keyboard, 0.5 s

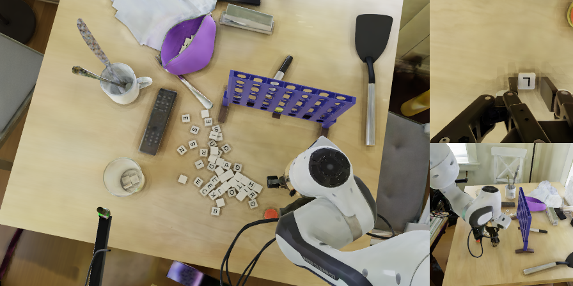R 190 1034 75, -1 100 0, -100 -1 -7, 32. Camera 1051, 1 99 17, 100 -1 0

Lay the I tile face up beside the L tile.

> a84 r28 w17 e25
